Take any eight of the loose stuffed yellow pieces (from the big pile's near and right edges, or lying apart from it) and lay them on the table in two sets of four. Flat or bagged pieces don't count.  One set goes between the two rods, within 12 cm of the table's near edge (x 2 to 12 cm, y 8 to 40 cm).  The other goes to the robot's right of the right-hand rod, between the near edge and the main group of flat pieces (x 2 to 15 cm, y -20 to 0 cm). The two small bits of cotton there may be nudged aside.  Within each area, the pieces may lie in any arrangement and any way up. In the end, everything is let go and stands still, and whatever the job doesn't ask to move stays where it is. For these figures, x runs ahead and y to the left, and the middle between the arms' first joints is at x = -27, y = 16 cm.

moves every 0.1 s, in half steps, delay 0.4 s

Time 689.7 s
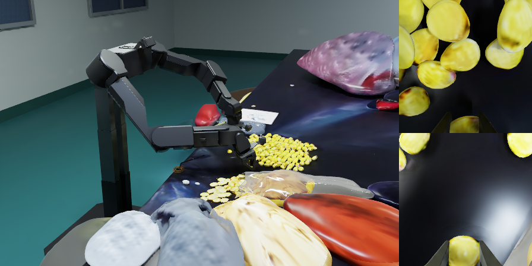C520 R558690666541591511528499404022e462644638 L541691745501600500437500422020e514608809

R505488491 L508486493
R505490491 L505490494
R503490495 L504494497
R504492497 L504496497
R503496499
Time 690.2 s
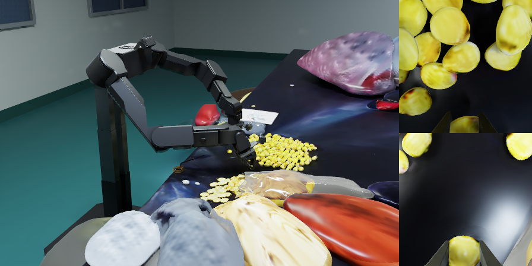C520 R558689666541590511528499404022e462644638 L541690745502600499437500422020e514608809

hold
hold
hold
hold
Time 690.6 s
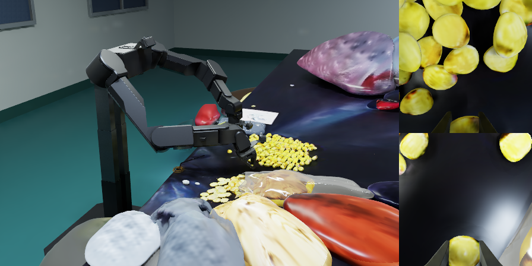C520 R558688665542590511528499404022e462644637 L542689744502600499437500422020e514608809

hold
R487496491 L495494493
R475490483 L492488485
R461486471 L483486464
R445498467 L476490451
R438502468 L468494436497508501500
R441498467 L463494431496508500500
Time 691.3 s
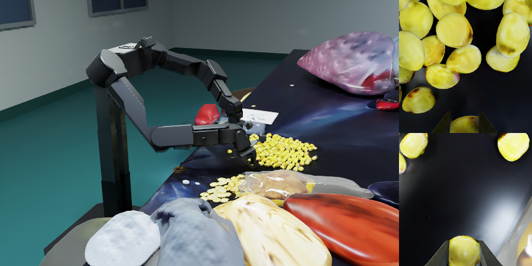C520 R558686664542590511528499404022e461644636 L542688745503600499439501421020e515608809

R444492469 L466496440496506498500
R442494468 L464498443498506499500
R441498470 L464500443498506499500
R440500469 L463502440496508498500
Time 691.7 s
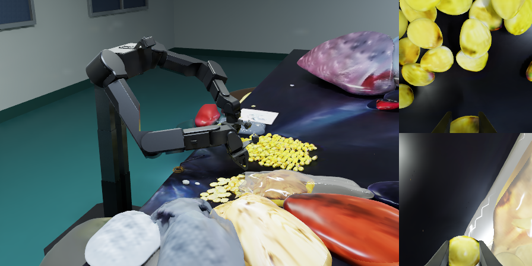C520 R548685656542590511527499404022e452647629 L539686738502600499440501420020e516608806

R440500469 L460504443496508498500
R441500467e441494458 L458504447499506497500
R441500467e442490456 L452508448498506499500
R440500464 L450510449498508499500
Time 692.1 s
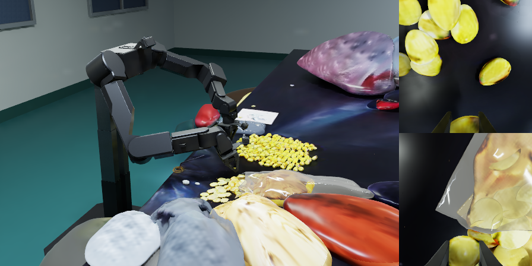C520 R537684649542590511527499404022e441649622 L534685729504600497440500420020e518610800

R439506475 L451510452500508500500e507514452
R437508479 L449510451500508500500
R439502466 L449508451498508499500
R440498464 L452504450496506498500
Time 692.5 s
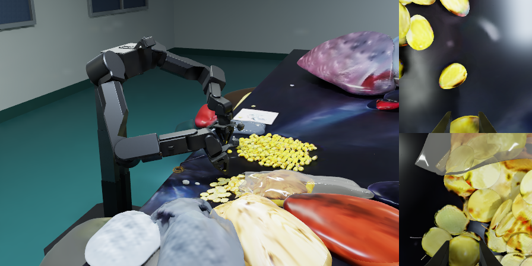C520 R526683640543590510526499403022e430648615 L529684721506600496440500420020e520613793

R441500467500498500500e439474466 L450506454498506499500
R440502471e441472467 L447508455498508499500
R438504463 L444510455497508501500
R436508471 L446512456497506501500
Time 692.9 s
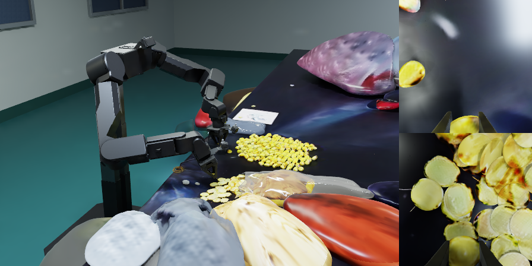C520 R515684633542590511527499404022e418647609 L523684713508600495440501420020e521615785

R439508470 L448516457498506499500
R438508468 L446518456500508500500
R442516468 L450524463500506500500
R449520476 L458528469
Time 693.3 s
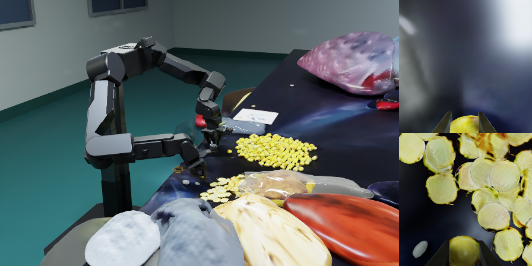C520 R504684626542590512527500404022e407641603 L516684706509599494440500420020e521618778

R461520484 L465530480
R471522492 L476530485
R479524493 L486528488
R480528494 L488528492
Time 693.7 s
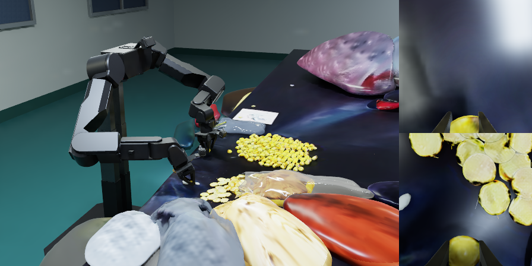C520 R494685618543590511527499404022e396636599 L509686699510599492439500421020e520622770

R482528491 L487526491
R481526488 L487522491
R486524488 L488520492
R487526491 L490520493
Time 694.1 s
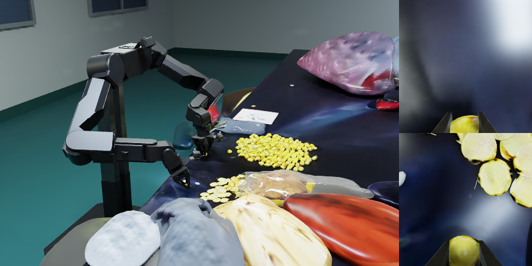C520 R490688617544589513529500404022e392634599 L506690698509599492439500421019e518625768

R488530492 L490522493
R487530495 L489520494
R488526498 L488514492
R490520502 L490510493
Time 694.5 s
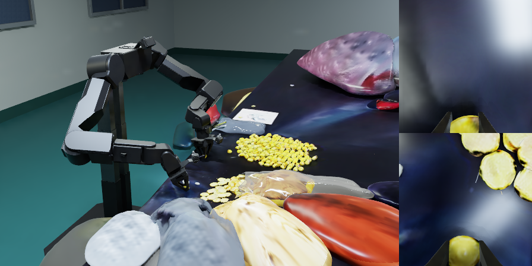C520 R489690617544589513528500404022e391634599 L506692697509599492439500421019e517626767

R492518503 L490510493
R492518503 L490510493
R492518503 L490510493
R492514503 L491508495
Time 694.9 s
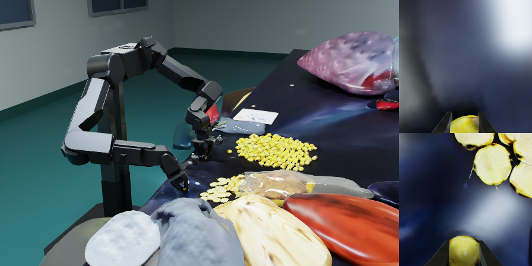C520 R488691615544589513528500404022e391634599 L506693697509599493439500421019e517627767

R496508503 L496504498
R501504503
R503502504
R503500504
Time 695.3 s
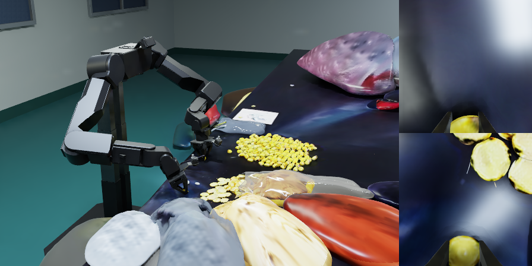C520 R488692615543590512527499404022e391635599 L505694697509599493438500422019e516628766

R503500504
R503500504
hold
hold
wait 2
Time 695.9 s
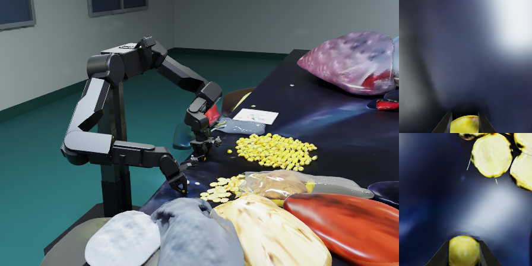C520 R487693615542590512527499404022e391635599 L505695696509599493438500422019e516628766

R500500500502500501519 L500500500500500500519
R500500500502500501519 L500500500500500500519
R500500500500500500513 L500500500500500500512
hold
hold
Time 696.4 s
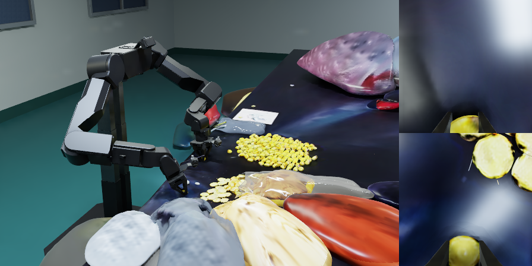C520 R487693615542590512528500404025e391635599 L505695696509599493438500422022e516628766

hold
hold
R504484505 L500494500
R507470508 L500488500
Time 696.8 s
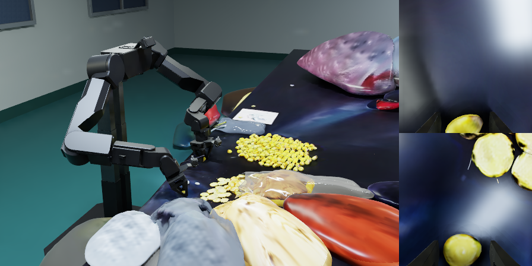C520 R487693615542590512528500404040e391635599 L505695696509599493438500422037e516628766

R527454521 L503478499498502499500
R547444531501498494500 L504470500
R560450545505498491507 L510462503496508498500
R558464553504498493507 L514464507495510497500
R555476555 L519470519497510496500
R556478552501498494500 L524476528497508496500
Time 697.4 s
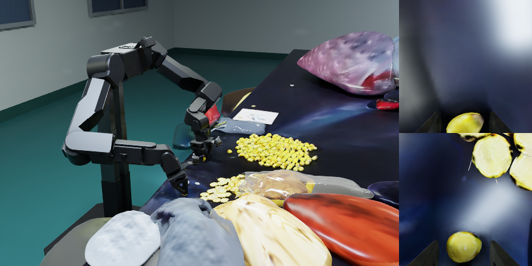C520 R489690615540591510526499404040e393635599 L505694697509599493438500422037e517628766

R559478546501498494500 L528478528497510496500
R556484545 L528482528496510498500
R557488543498500495500 L531484527496510495500
R556494540 L531486527496510495500
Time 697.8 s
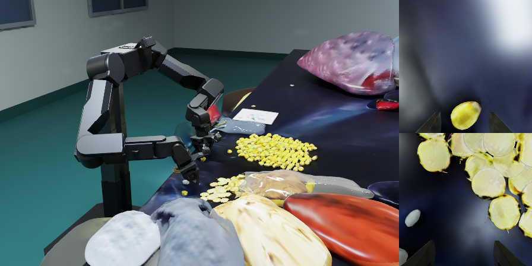C520 R499684624542590512525501403046e402640602 L506689697510599490433499426037e519624768

R550498542501502498500 L528486528495510497500
R556496540 L531486527495510497500
R554496539501502498500 L532488530496510498500
R554498539 L533488528496510495500
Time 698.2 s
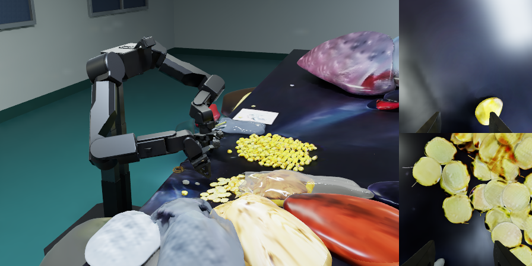C520 R510681633546588512526500403046e413645606 L510687700510599487426499433037e520620775

R552500538499502497500e555500520 L535488527496510495500
R552500538e554498521 L534490531497510496500
R550502537496500498500 L537490528496510495500
R553502541501502498500 L538494531497510496500
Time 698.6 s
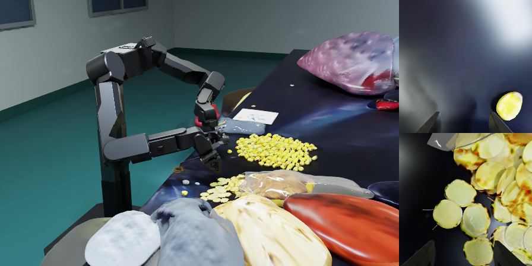C520 R521680641547587513525501403046e423648612 L513687703510598483419498441037e520618782

R551504545501502498500 L541496535497508496500
R552504538499504497500 L541496535498508495500e493484544
R551504540 L540496536498508495500
R550506542499502497500 L540496532496506495500
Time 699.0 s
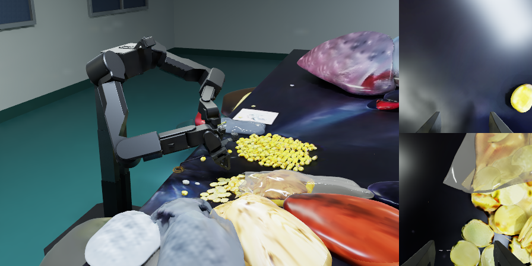C520 R531680650549586512524501403046e433649617 L516686706509597477413497452037e520614788

R550506542 L540496532497506496500
R547510540500502500500 L541496530497508496500
R549510541 L545492530497506494500
R550508542498504499500 L548492534497506494500
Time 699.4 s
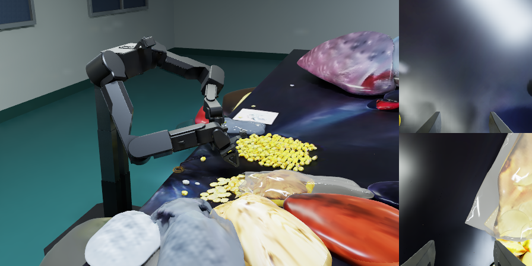C520 R541680659551585512522501403046e443650625 L521686710508596474408498462037e520612794

R549510544 L543494534498506495500
R545514544498502499500 L543496534498504495500
R544514536 L540498532498504495500
R536514530 L537498533500502496500
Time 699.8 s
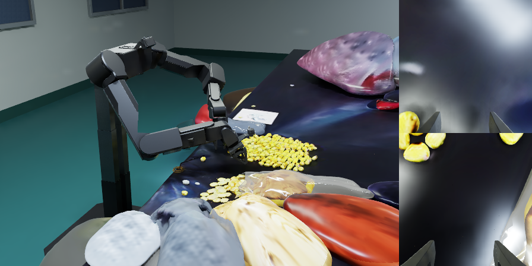C520 R550681668553584513521501402046e452649632 L524686712507595470404497471037e519610798

R529510522497502501500 L533496528500502496500
R524508515 L530494525
R519510512 L527494523502498496500
R518508509 L525496522501500498500
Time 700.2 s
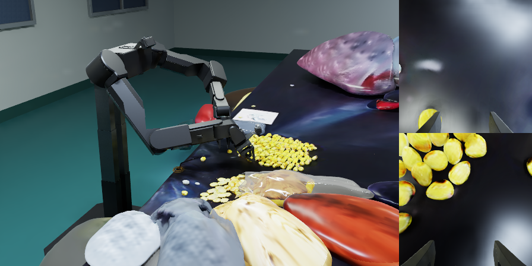C520 R559683678554583513520502402046e461648641 L529687716506594467403498477037e518607801

R516504508 L523494521
R512502506498500499500 L525494522
R511502506 L521494520500498496500
R511504506 L519494519
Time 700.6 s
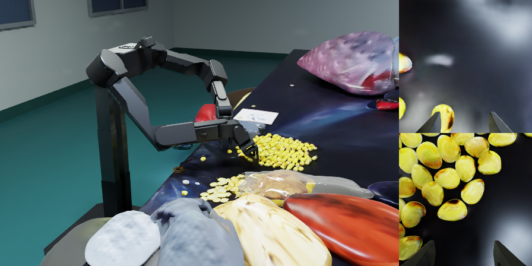C520 R563684682554583512520502402046e465646645 L531687717505594466402499481037e518606802

R512502506 L519492519
R512500506 L521492520
R508500502 L519492516
R504500497e505490494 L516492517
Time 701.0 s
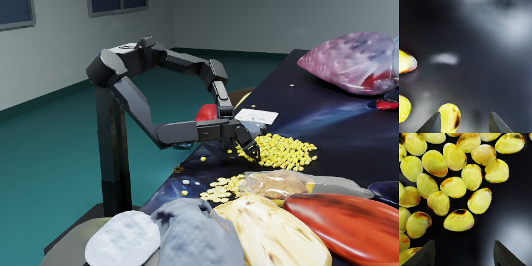C520 R565685684554583513519502402046e467645648 L532688718506594466402499482037e518606802

R503500495e505492491 L515492515
R503500490 L515492515
R501500485 L511494510
R501502485 L504498505
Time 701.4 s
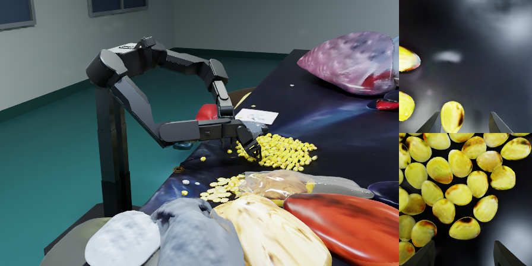C520 R567685686554583513520502402046e469644649 L533688719506594466402500482037e518605803

R501500489
R501500489
R500502491
R498502490
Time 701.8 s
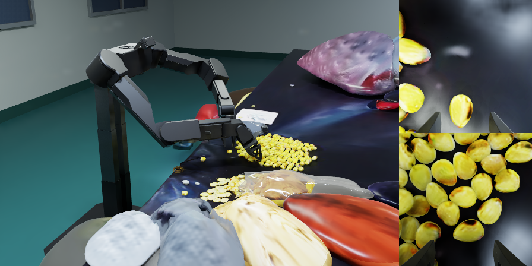C520 R567685687555583512520501402046e469643649 L535687720507594466402501481037e518605804

R497504492
R500502496
hold
hold
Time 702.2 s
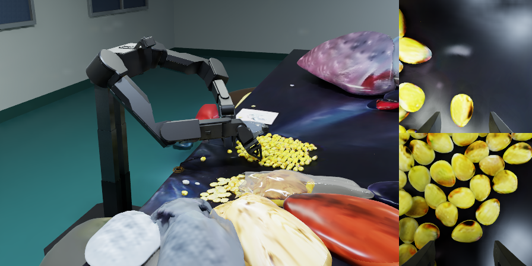C520 R567685686555583512520501402046e469643649 L535687720507594466402501481037e518605804

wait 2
R504504505498502499500 L501504503
R509508505 L503508504
R512514508 L503516506
R512516515 L501522507
R508518524 L499528506
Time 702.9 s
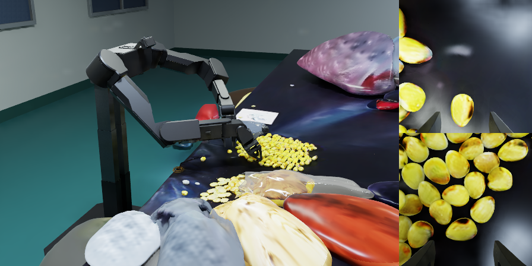C520 R567685685555583511519501402046e469642648 L535687720507594466402501481037e518605804

R502522526 L494534503
R501522521 L489536499
R500522518 L488532496
R499518520 L488524489
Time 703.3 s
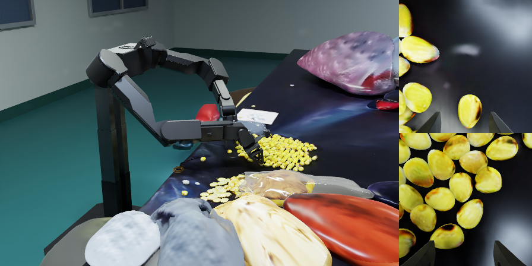C520 R569689682555583509517500401046e470642649 L537688721508594466402501480037e518605804

R498514521e508494506 L487520486
R500506522e507494504 L484514483499506502500
R498504517 L485510485499506502500
R497504510500498500495 L485508485499504502495
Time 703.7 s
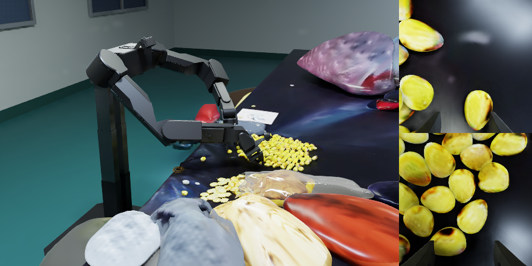C520 R570693683555583509517500401046e471641650 L538693724509594467402502478037e517606804

R497504510500498500495 L487508486499504502495
R497504510500498500492 L485508485499504502492
R497502510500498500492 L490506488499502502492
R500502509500498500492 L493504492500502500492
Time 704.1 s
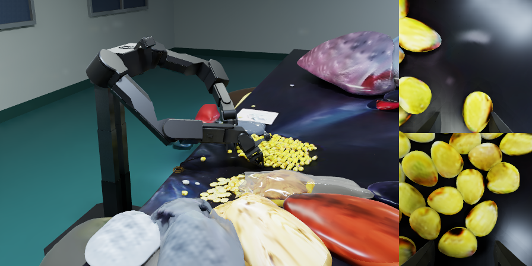C520 R570693684555583510518500402045e472640651 L538694724508594466402501479036e517607803

R501498507501500498492 L496502495500500500492
R499500506500500500492 L497502496500500500492
R500500509500498500492 L496502498500502500492
R500500509500498500492 L496502498500500500492
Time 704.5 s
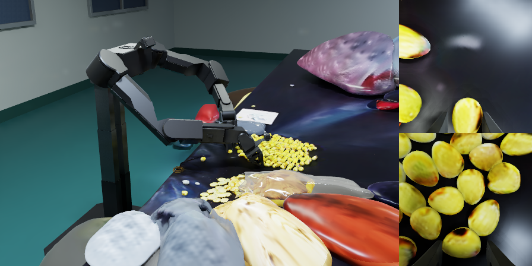C520 R570693684555583510518500402033e472640651 L536694722507594466402501481025e518608803

R500500504500500500492 L498502499500500500494
R500502500500500500492 L498502499500500500495
R498502499500500500493 L498502499500500500495
R499502497500500500494 L498502499500500500506
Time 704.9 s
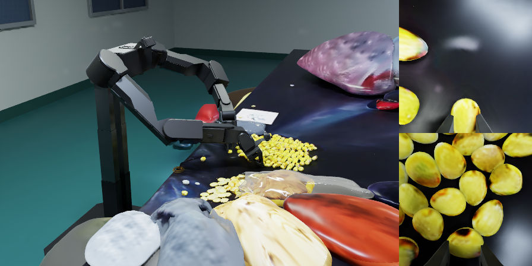C520 R570693685556582511519500402021e472640651 L536694722507594466402501481015e518608802

R499502497500500500495
R499502497500502500495
R497502496500502500495
R496492498500500500506 L498490499
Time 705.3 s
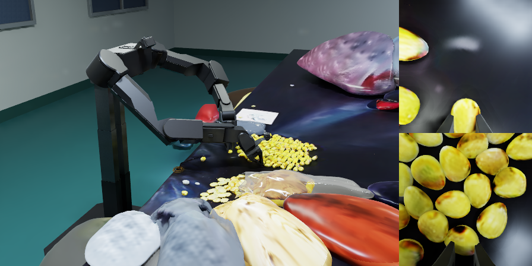C520 R570693686556582511519500402014e472640651 L536694722507594466402501481015e518608802

R496480498 L498480499
R499468497 L499464497
R502454496501500498506 L499450497
R505462491 L504454497
R507476486500500496506 L508470502
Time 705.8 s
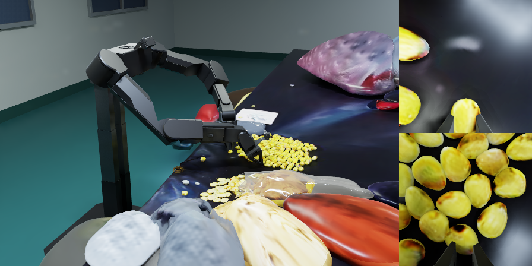C520 R570692686555583510519500402012e472640651 L536694722508594466402501481015e518608803

R504490479 L508484506
R504490479499502497506 L507484508
R505490478 L507484508
R504490479 L508484506
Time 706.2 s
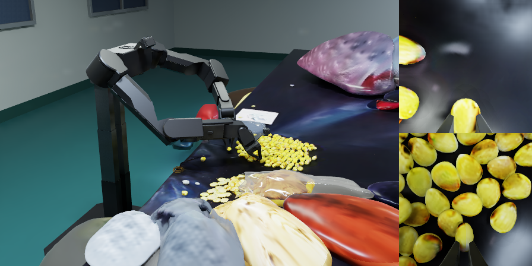C520 R569689689554583512520501402006e472640651 L535690721507594467402501483015e518606803

R504492484 L508486502
R504490493 L503490499
R504492500 L500496500
R503494499
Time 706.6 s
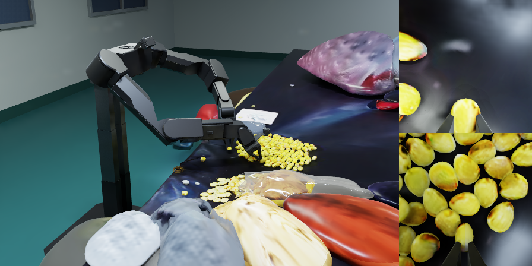C520 R569688688554583511520500402005e472640651 L535690722507594467402501482015e518606804

hold
hold
hold
R492494489 L498494499
